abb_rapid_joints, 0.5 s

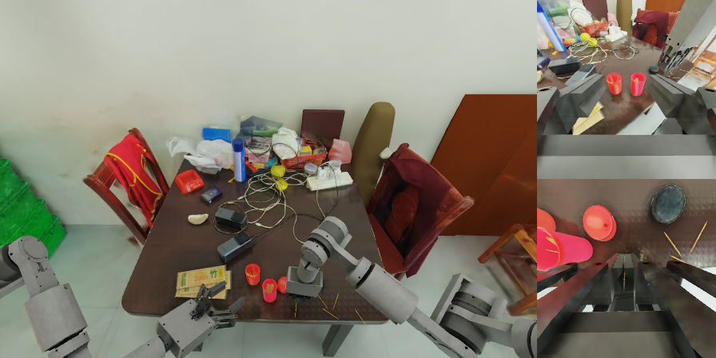R joints 127 -98 -116 -71 11 95 57, 445 -91 61, 13 2 -99, -16 -99 -4, 1. L joints 45 70 41 -109 43 87 -121, 414 104 172, 68 -57 -45, -64 -77 0, 60. Torso joints 88. Base. Camera 105 -1 900, 73 0 -68, -1 -100 0
T_ROB_R: MoveAbsJ [127.1,-98.4,-116.4,-70.8,11.2,95.2,57.3], vmax, fine, tool0;
T_ROB_R: g_MoveTo 1.3;
T_ROB_L: MoveAbsJ [44.5,70.2,40.6,-108.9,43.1,87.1,-121.0], vmax, fine, tool0;
T_ROB_L: g_MoveTo 59.8;
Set_torso [88.1];
Set_base [0.0,0.0,0.0];

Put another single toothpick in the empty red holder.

T_ROB_R: MoveAbsJ [127.9,-99.1,-120.2,-76.7,7.3,95.7,58.0], vmax, fine, tool0;
T_ROB_R: g_MoveTo 0.7;
T_ROB_L: g_MoveTo 61.6;
